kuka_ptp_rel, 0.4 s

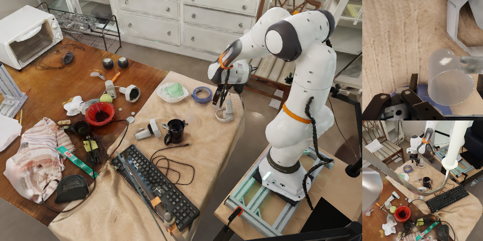R joints -23 11 4 -147 22 162 -57, 438 -144 52, 12 11 -99, -29 95 7, 70. Camera -86 720 1139, 41 -46 -79, -75 -67 0

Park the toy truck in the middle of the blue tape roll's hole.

PTP_REL {A1 0.31, A2 -1.43, A3 -0.46, A4 0.03, A5 -1.09, A6 -1.53, A7 1.11}
GRIP(70.5)
